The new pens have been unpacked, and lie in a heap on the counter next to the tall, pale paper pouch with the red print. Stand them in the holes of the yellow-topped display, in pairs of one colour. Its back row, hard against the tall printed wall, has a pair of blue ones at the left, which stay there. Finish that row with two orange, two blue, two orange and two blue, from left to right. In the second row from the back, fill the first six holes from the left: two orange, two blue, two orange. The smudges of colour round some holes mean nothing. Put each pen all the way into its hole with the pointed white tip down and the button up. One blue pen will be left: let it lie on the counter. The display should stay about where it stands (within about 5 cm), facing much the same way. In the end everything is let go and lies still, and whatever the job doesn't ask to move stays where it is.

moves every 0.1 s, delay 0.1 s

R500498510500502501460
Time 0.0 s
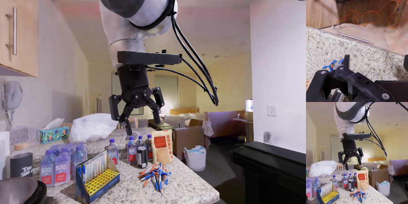C500 R496520324518598508420520444085e591448264

R499497519500504502460
R499494534500507504460
R499492545499509505460
R498491541499508505462
R497490544499508504471
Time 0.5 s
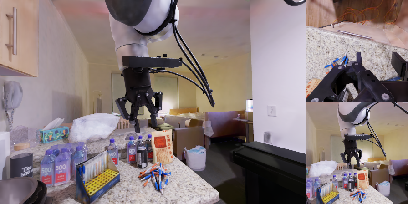C500 R497519330515599507416517448052e591448265

R495489545500508505481
R495488547500508505491
R496487550499508505500
R496487552499509504500
R496487552499509504500
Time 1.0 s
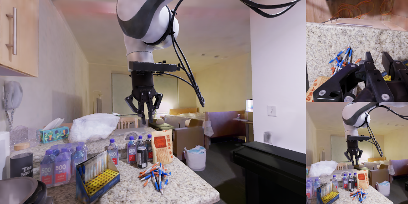C500 R496517347508600504409509459023e586446271

R495488553499509505500
R495488553498509505500
R495488552498509505500
R494487552497509505500
R493487551497509506500
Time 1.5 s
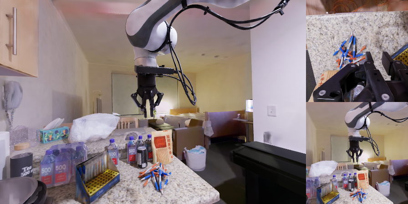C500 R496514364503600503405504469023e581445278

R492488548497509506500
R492490536497507505500
R492491531497506504500
R492491526497505504500
R494491524497505503500
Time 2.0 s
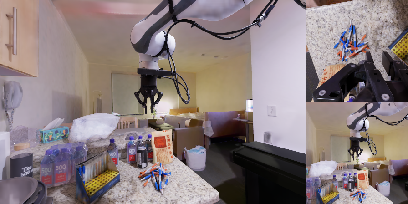C500 R496511380497600500402497479023e575445287

R495491522498505503500
R496492518498505503500
R497492515497504502500
R497493513497504502500
R497493512497504502500
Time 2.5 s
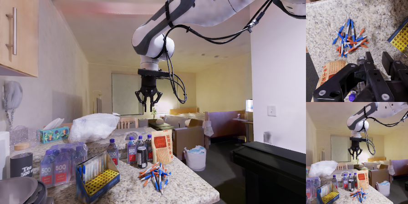C500 R495510387495600500402495483023e573445292

R498493510497504502500
R498493509497504501500
R499493506498503501500
R499494503498502501500
R499494501497502500500
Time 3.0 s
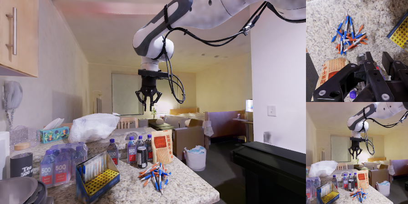C500 R494509391493600499401493486023e571446295

R500495500497502500500
R500495500497502500500
R500495500498502500500
R500495500
R500497500
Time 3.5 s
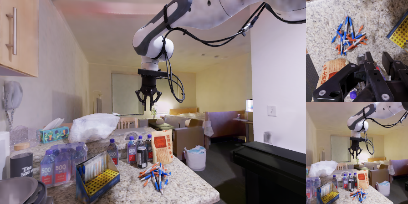C500 R494509391493600498401493487023e571446295

hold
hold
hold
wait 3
R498510501500492497500
R497520502501485493500
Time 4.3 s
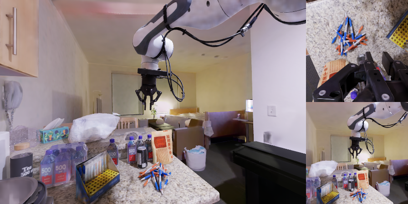C500 R494508391493600497401493487023e570446296

R496529504501478489500
R497535507501475486500
R497536508501473485500
R496534509501472485500
R496532509500472485500
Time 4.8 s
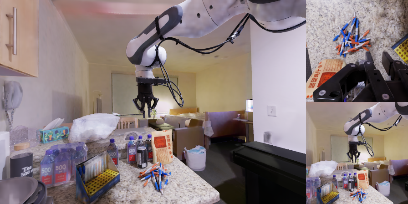C500 R493518391504600496406502467023e567447300

R496530509499472486500
R496530509499472486500
R496530510499472486500
R496530510498471486500
R495530509498471486500
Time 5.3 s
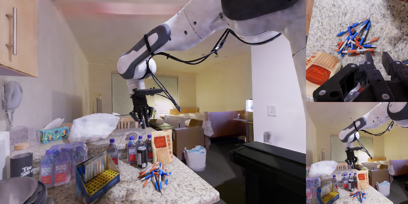C500 R491532393522598498424516436023e559451308

R495529509498471487500
R494529509498471487500
R494528509498470487500
R493528510498470488500
R493528510498470488500
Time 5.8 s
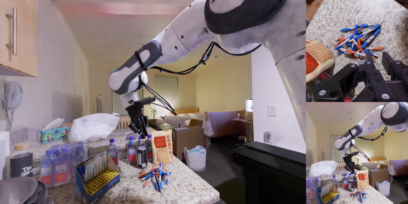C500 R490543394535594502449521417023e553454313

R492528511499470489500
R491528512499470489500
R490529511499469490500
R490529510499469490500
R491530509499469489500
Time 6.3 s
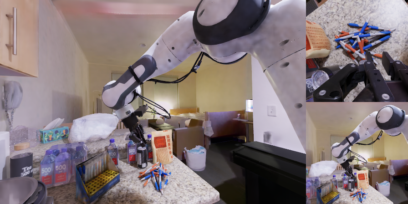C500 R489555397547588512485521403023e547459317

R492530508499469489500
R492530507498469488500
R492530506498469488500
R492530506498470487500
R492531506498470487500
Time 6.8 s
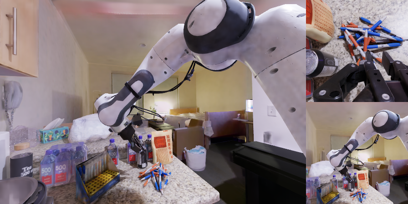C500 R487567399554581525519517403023e542463320

R492531505497470486500
R492531505498471487500
R493528504498473488500
R494524503499477490500
R495519502499480492500
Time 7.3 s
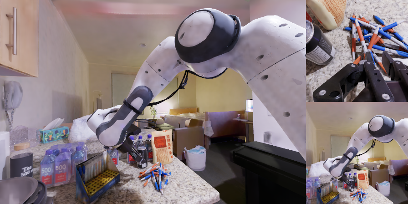C500 R487578401558573538548507413023e538467323

R495514501500482493500
R495511500500484494500
R495510500500486495500
R495510500500486496500
R495510500500486496500
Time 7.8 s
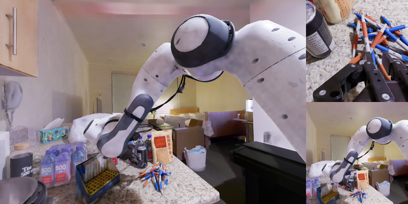C500 R487583402558568545560502420023e535469324

R495510500500487496500
R495507499500489497500
R495504499500491498500
R494502499500492499500
R495501499501492500500
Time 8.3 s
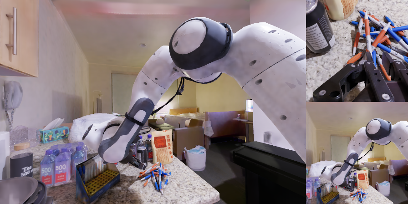C500 R487586402558566548564499423023e535470324

R495501499501493500500
R495501499501493500500
R497500498500494500500
R498498498500496500500
R501496499
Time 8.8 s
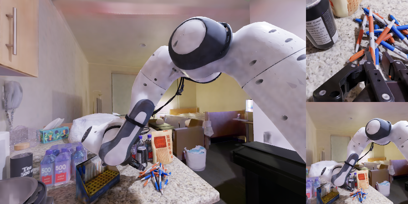C500 R486587402555566551568499427023e534470323

R502495500
R502496500
R501498500
hold
hold
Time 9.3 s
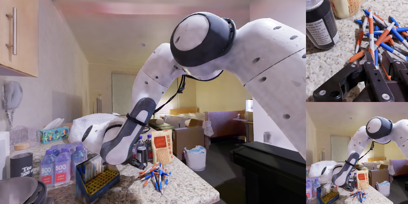C500 R486586402554566552569500428023e535469322

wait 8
R500509502501501499500
R501516503502502498500
R501519504503502497500
R501519506504502497500
R499516507504502498500
R498512507503502499500
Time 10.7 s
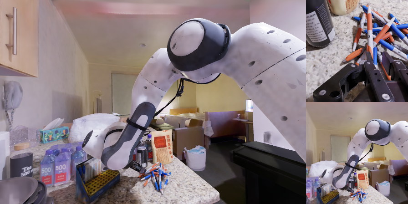C500 R487591402556565552569498427023e533471324

R497507506503501499500
R497506506503501499500
R498507506503501500500
R498506506503501500500
R497506506
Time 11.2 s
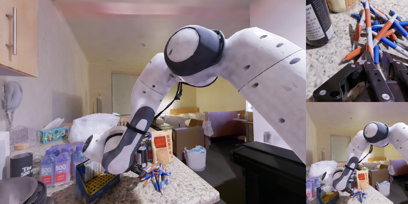C500 R488594402557564552568498427023e532474325

R497506506
R496504505
R496503505
R496502504
R496501504
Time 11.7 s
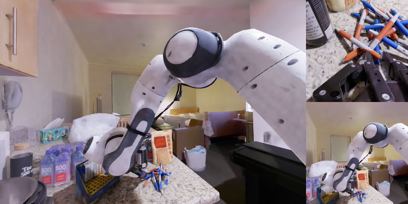C500 R489596403557564552568498427023e531474325

R496501503
R497501502
R498501501
R500500501
hold
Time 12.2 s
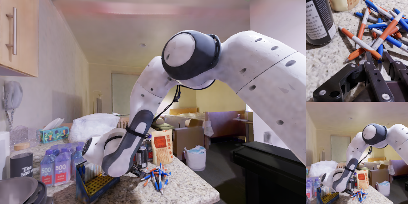C500 R487596404557563553568500427023e530475326

R502498500
R501498499
R501499499
R501499499
R501499499
R501499499
R501499499
R501499499500500499478
R501500499500500499478
R501499499500500499481
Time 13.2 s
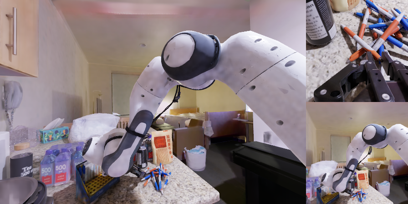C500 R487596404557563553568500427015e530476326

R501499499500500500490
R501495499500500500491
R500491499500500500491
R500480499
R499471498
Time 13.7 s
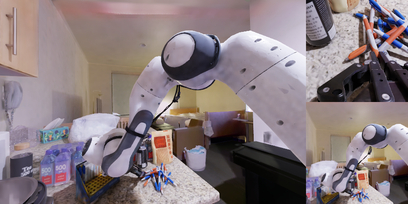C500 R487596404557562553568500426010e530475325

R497456496500501504491
R496446493499502507491
R496443488499505514491
R498444485499507519491
R501450483499509523491
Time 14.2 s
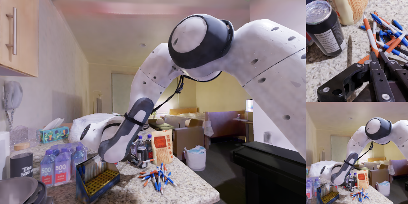C500 R484583405555564554566506425010e534470322

R501457483499510526491
R501463483499510527491
R500466483500511528491
R502477485499508521491
R504488487499505513491
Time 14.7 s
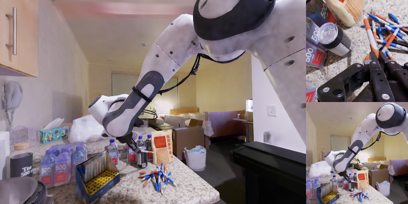C500 R481564402540577549551525418010e546458314

R504498489498502508491
R502504491498501505491
R501505493498501505491
R500503495498501505491
R501501496499500504491
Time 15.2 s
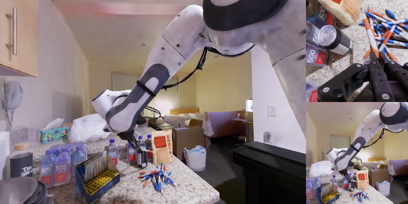C500 R482562400536580548547528416010e550455311

R502498498
R501498498
R501498498
hold
hold
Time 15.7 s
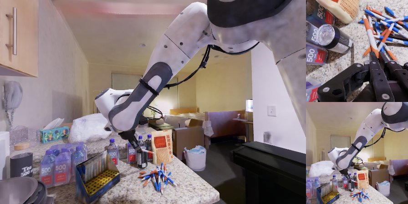C500 R482562399534581547546529416010e551454310

hold
R499501501
R499501501
R499501501
R499501501
R499501501
R499501501
R490497495499503507491
R482493489499507514491
R477488484498510519491
R476483482498511522491
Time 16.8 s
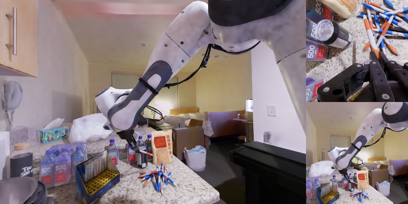C500 R479562397529585545540532414009e552454309

R478481480498512523491
R481482479497513523491
R483484477496513522491
R483485477496513522491
R483487477495514522491
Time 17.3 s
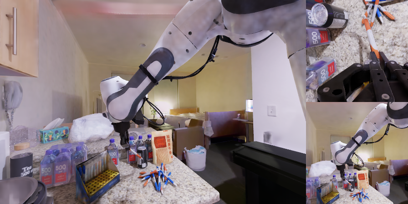C500 R468556390508592537515536408009e556451305

R483488477494514522491
R483489476493514522491
R483490476493514521491
R482491474493514521491
R481492473492514520491
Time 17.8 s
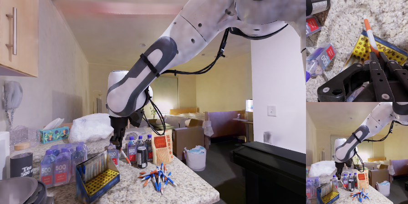C500 R459552382486595529488528405009e560449301

R479494471491514520491
R478495470490514520491
R475498471490514520491
R472500473489513519491
R466504481489513518491
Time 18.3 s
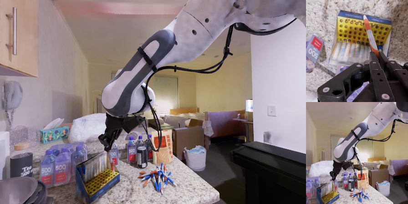C500 R449550373465591522465509407009e561448298

R460508489489512517491
R467509496492508512491
R467513504494505508491
R467512509495503506491
R466511511496502505491
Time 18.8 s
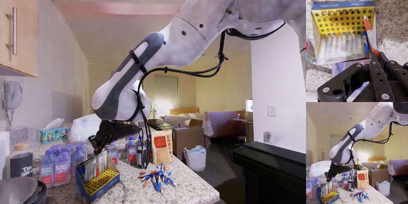C500 R439552370451586518453492412009e558449300

R471508508497501503491
R474509507498500502491
R476508505
R477507505499499501491
R479507504
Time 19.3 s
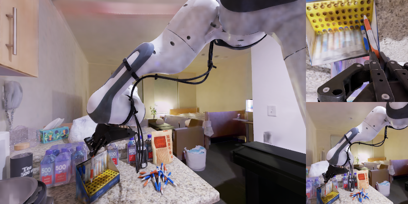C500 R433555373449584517451487414009e553452306

R481507505
R483508505
R484507505
R485507504
R486507504
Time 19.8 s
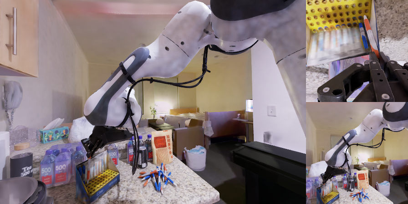C500 R429557374448584516451486414009e550454308

R488505503
R490504503
R491503503
R492503502
R493503502
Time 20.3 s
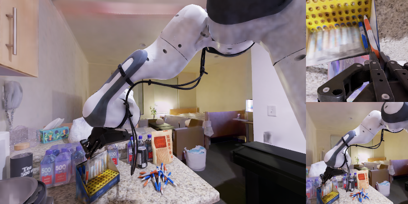C500 R427558374448584516451486414009e549455310

R494503501
R496502501
R498501501
hold
hold
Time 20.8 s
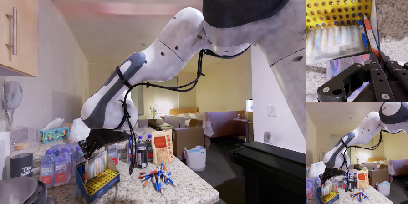C500 R426558375448584516452487413009e547456310

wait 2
R501500499
R501500499
R501500499
R501500499
R501500499
R498501498
R495502498
R493503498500499500491
R493505498
R493508500
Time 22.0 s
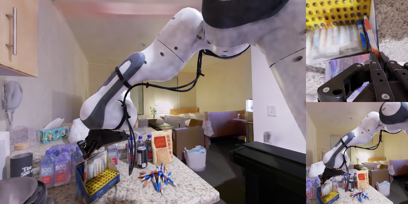C500 R425558374448584516452487413009e547456310

R493510501500499499491
R494509502
R495506502
R496503502
R497501502
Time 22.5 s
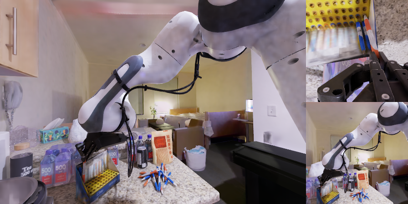C500 R424561373449585515453487413009e545457311

R497501501
R498501501
R498501501
R498501501
hold
hold
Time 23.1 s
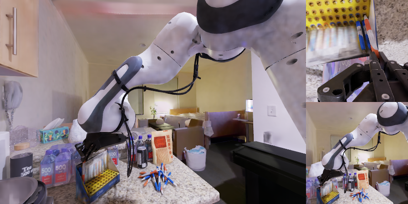C500 R423561374449585515453487413009e545458312

hold
hold
hold
R500500501
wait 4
R499502501
R499503501
R499504501
R499504501
R499505501
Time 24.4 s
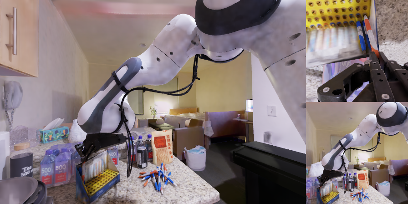C500 R423562374449585515453487413009e544458312

R499505501
R499505501
R499505501
R498503502
R498502502
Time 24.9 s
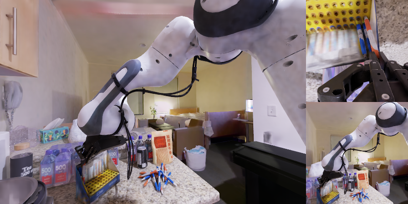C500 R423564374450585514453487413009e544459313

R498501502
R498500501
R499499501
R499499501
hold
hold
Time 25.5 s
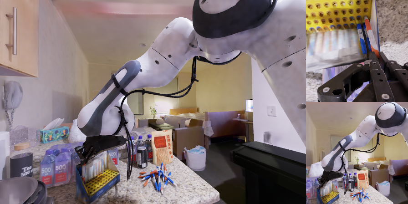C500 R422564374449585515453487413009e543459313

hold
hold
hold
R501505500
R500508501
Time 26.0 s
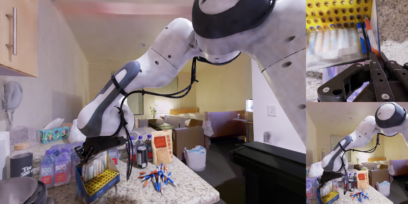C500 R422564374449585515453487413009e543459314

R500509501
R499509501
R499509500
R499508500
R499508500
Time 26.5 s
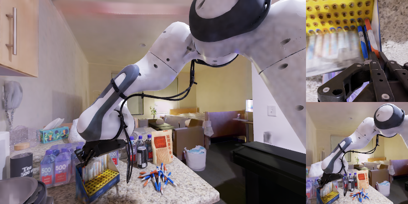C500 R422567375449585515453487413009e542460314

R499508501
R500505501
R500503501
hold
hold
